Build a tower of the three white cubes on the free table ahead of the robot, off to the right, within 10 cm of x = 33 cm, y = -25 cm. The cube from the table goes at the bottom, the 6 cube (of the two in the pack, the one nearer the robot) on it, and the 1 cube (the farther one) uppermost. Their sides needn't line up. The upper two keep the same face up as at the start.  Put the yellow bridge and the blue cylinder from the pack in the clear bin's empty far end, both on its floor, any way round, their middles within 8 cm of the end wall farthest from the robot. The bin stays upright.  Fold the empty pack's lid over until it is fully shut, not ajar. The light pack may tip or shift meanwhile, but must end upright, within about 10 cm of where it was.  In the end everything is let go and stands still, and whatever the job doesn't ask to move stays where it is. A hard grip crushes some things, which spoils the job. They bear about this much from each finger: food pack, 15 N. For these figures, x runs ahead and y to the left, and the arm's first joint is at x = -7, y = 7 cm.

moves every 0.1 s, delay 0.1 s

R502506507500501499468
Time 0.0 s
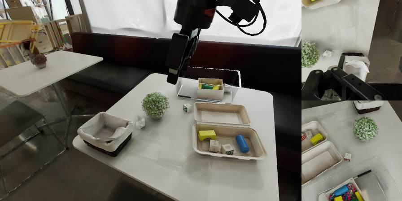C535 R512549339477597500458491410087e633459290

R504511513500503499468
R508523528499506498471
R511533540499509497482
R514543554499511496492
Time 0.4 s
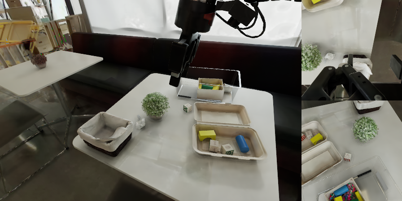C535 R514552342479598500456490411059e632459291

R516550561500512496500
R516554565500513495500
R516555566500513495500
R516555567500513494500
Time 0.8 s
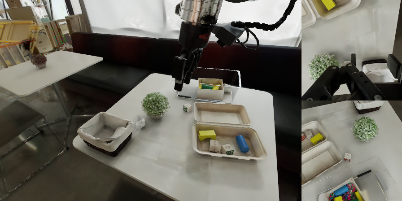C535 R519566359483599500444491418055e624459298

R515554567500514494500
R513553569500514494500
R511553569500514494500
R511553570500514494500
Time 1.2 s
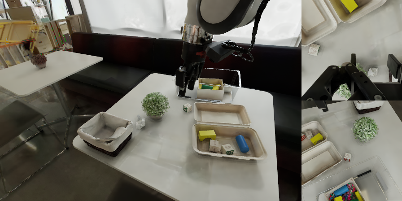C535 R526582376489599500433493426055e613461308

R511554571500515494500
R511554571500515494500
R511555572500515494500
R510551567500514495500
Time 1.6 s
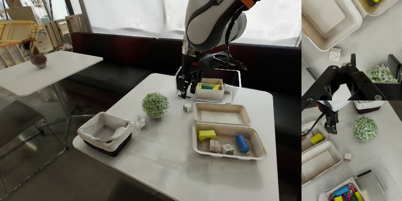C535 R532598394494600500423495436055e601467321

R508548563500513495500
R505539552500510496500
R501530542500509497500
R497518528500506498500
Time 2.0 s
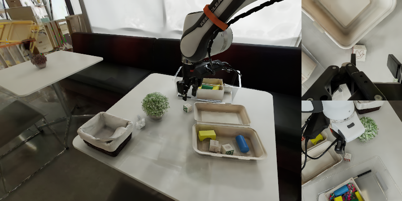C535 R537612410499600499416499445055e593475333

R495508517500504499500
R495501509
R496498506
R498497504
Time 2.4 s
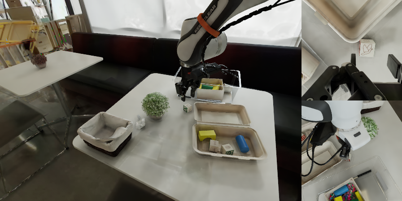C535 R536615415500600500415500447055e590479337

R499498503
hold
hold
hold
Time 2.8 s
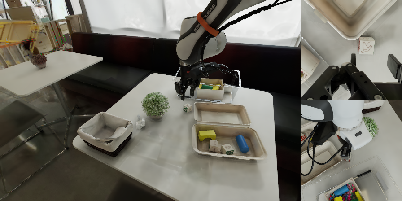C535 R536615416500600500414500448055e590479337

hold
hold
hold
hold
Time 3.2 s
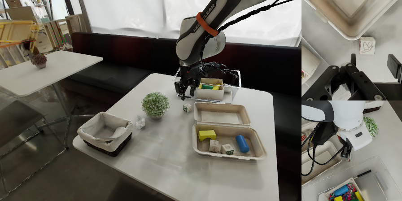C535 R536615416500600499414500449055e590480338

hold
R501509500
R503518500
R503526500
R501529502
R499527504
R497521505502500502500
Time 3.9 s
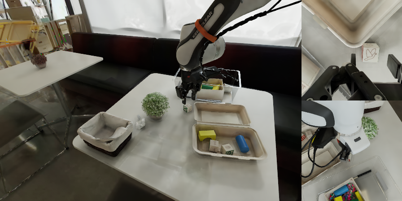C535 R538621415502600498414501449055e588482339

R496516505502499503500
R495512504502499503500
R495511504502499503500
R495511503502498503500
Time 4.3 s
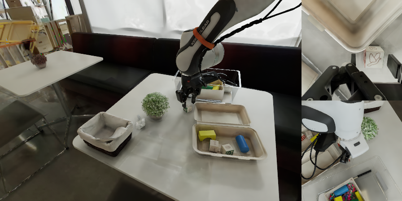C535 R538626415502600498413501450055e586485341

R495511503502498503500
R495512502502498503500
R495509502502498503500
R494506502502498503500
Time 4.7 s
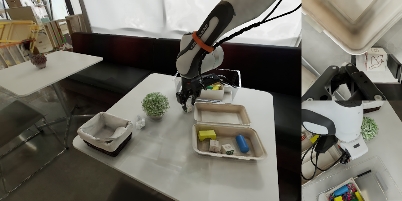C535 R538629416502600498413501450055e585486342

R494503502502498503500
R494501502501498503500
R494501502501498503500
R494501502501498503500
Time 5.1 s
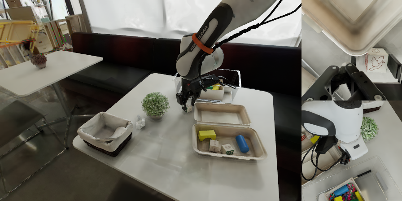C535 R538630416502600499413501450055e585487343

R496501501501498502500
R498501501501498501460
R500501500500499501460
R500501499500499500460
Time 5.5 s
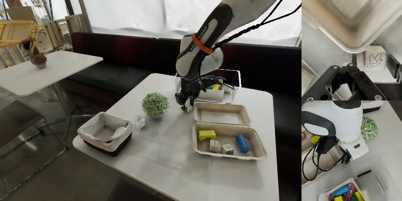C535 R537630416500600500414500449047e585487343

R501500499500500500460
R501500499500500500468
R501500499500500500470
R501500499500500500470
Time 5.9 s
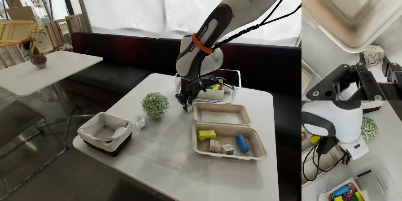C535 R537630416500600500414500449030e585487343

R501500499500500500470
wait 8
R501490499
R501480499
R501459499
R501439499
R508419497
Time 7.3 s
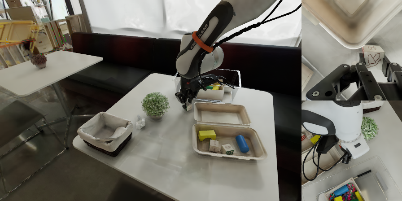C535 R536627417499600500414499449030e587485342

R516407495
R539412495
R559423494499500497490
R579446494499499496490
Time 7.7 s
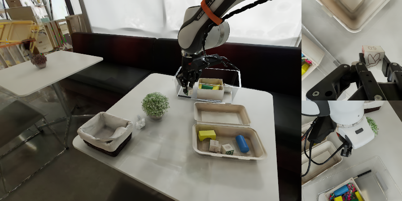C535 R538604418497600500414497449030e595475334

R591464493499499496490
R596477493499499496490
R596482493499499497490
R594484493
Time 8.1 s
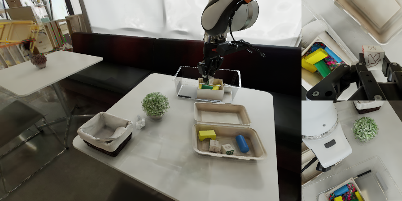C535 R562594419498600500414498450030e607467327

R592483494
R591489496
R589494497
R584510498
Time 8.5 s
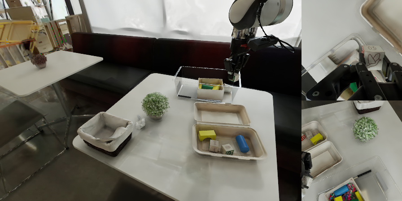C535 R590592419498600498414498450030e616463323

R579524499
R564545500
R551560501
R532568504
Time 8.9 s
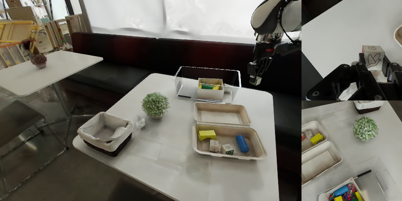C535 R613600417498600499414498449030e620464324

R520571506
R509559509
R502547510
R499532512
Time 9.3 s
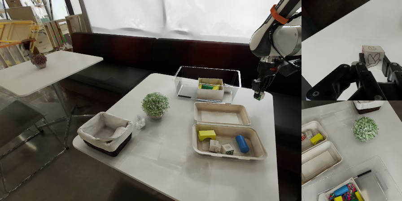C535 R620620415499600499414499449030e616470336

R498522514
R498517514
R498515514
R499511513
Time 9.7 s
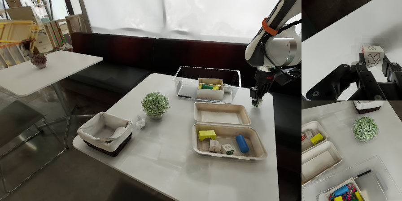C535 R620628415500600499414499449030e614474342

R499506513
R498502512
R498500512
R497499511
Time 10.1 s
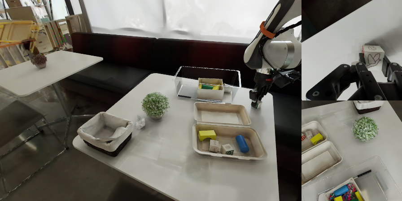C535 R620630416500600499414499449030e613476344

R498499511
R498500510
R499500506
R499501503
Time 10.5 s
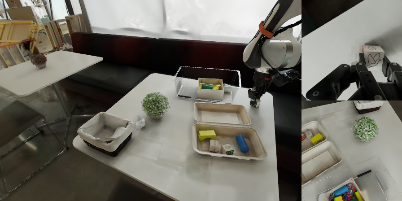C535 R620630418500600500414500449030e613476345

hold
hold
R499499498
R500499497
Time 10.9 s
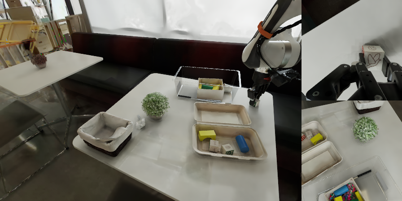C535 R620630419500600500414500449030e613477346

R500499497
R500499497
R500499498
R500499498
R500499498
R500499498500500500526
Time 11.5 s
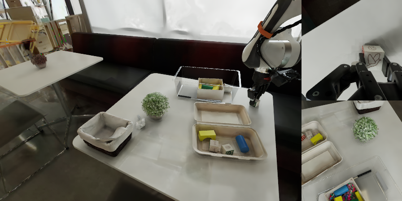C535 R620630419500600500414500449030e613477346

R500499498500500500526
R500499499500500500526
R500499499500500500518
R500499500501500500508
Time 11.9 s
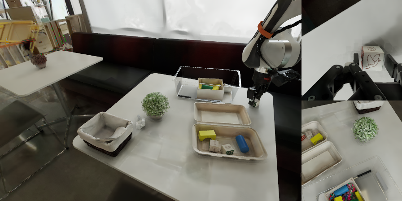C535 R620630419500600499414499449051e613476346

hold
hold
hold
hold
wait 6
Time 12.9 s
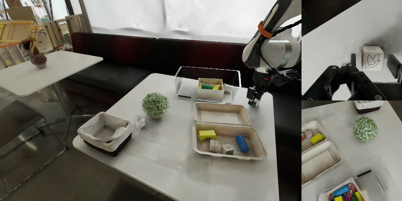C535 R620630419500600500414500449055e613476345

hold
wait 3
R500490500
R500481500
R498462497
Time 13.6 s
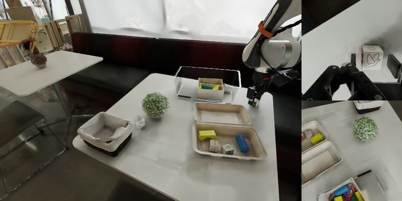C535 R620629419500600501414500449055e613475344

R497445492499501499500
R484442472498504499492
R470444454498507499492
R457463435498509500494
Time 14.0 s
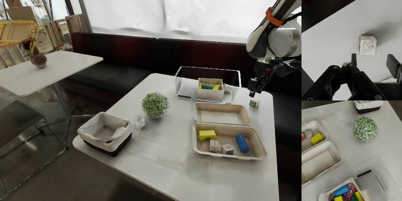C535 R617617419499600502414501449050e615470335

R450480424498510500500
R449493420498510499500
R450499423499511499500
R450501427501511499500
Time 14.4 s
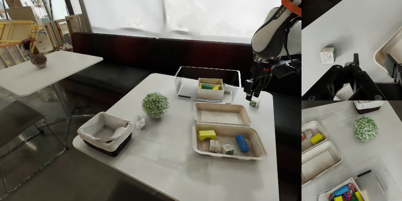C535 R602611399499600500411499455047e619462320

R449501430501511499500
R449501431502511499500
R449500432502512500500
R449500433502512500500
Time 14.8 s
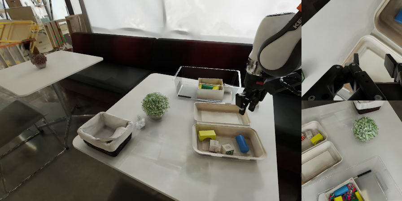C535 R586612377499600500407499463047e621460310

R449500433502512500500
R452500438502511499500
R455501443502510499500
R464501455501509500500
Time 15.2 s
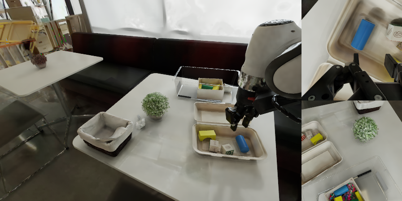C535 R570613357499600502404499472047e621459304

R472501466501507500500
R483500480501506500500
R490499490500505500500
R495499496500504500500
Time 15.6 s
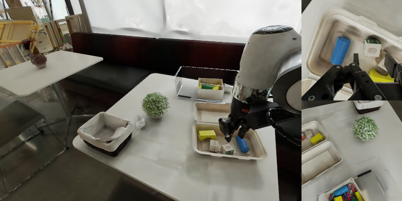C535 R563613347499600503403500475047e620459301

R497499498500504500500
R497499498500504500500
R497499498500504499500
R497499498
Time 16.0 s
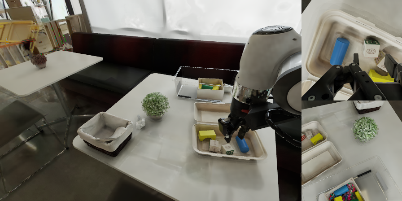C535 R562613347499600503403500477047e619459301

R497499499
hold
hold
hold
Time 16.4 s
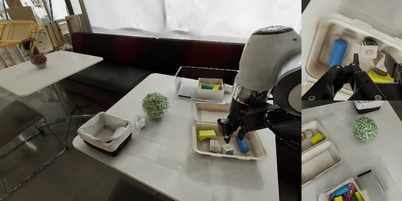C535 R562613346499600503402499480047e619459301

hold
hold
hold
hold
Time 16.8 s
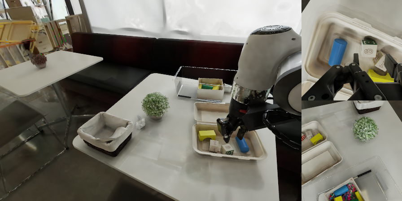C535 R561613346499600503402500479047e619459301

hold
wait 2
R501508502
R500514502
R500518503
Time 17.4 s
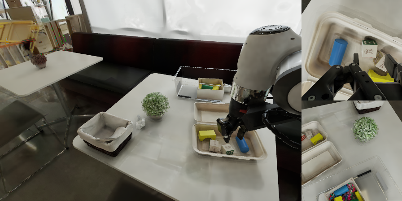C535 R562613346500600503402501479047e619459301

R498517504
R497517504
R496516504
R496516504
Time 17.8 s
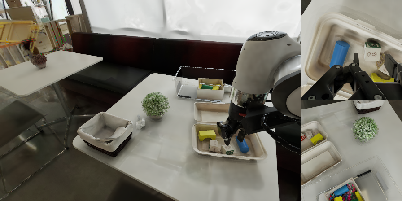C535 R562616346501600503402502479047e616459304

R496516503
R496516503
R495515503
R495512503
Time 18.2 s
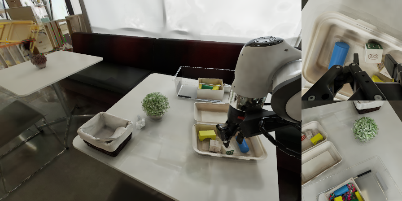C535 R562619347502600503402502479047e613460307

R496509502
R496506502
R496505502
R496504502500500503500
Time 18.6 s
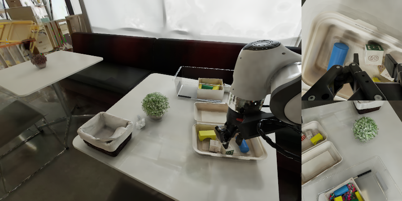C535 R562621347502600502402502479047e611461309

R497504502
R498504501
R499504500
R500502499
